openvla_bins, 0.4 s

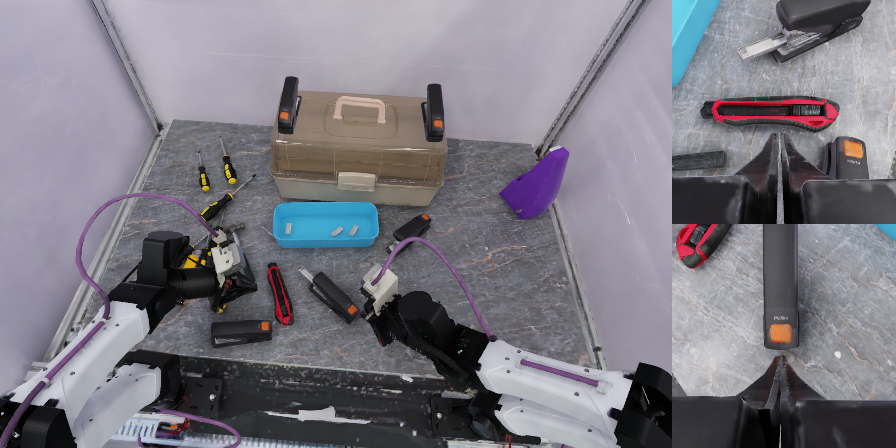R 58 181 808, -65 -23 72, 67 -61 41, 0. L -171 127 810, 85 -2 53, 34 78 -52, 0. Camera 854, 1 -55 -83

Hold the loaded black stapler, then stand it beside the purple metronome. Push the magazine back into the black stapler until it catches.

127 128 128 129 127 128 0 128 128 128 128 128 128 0
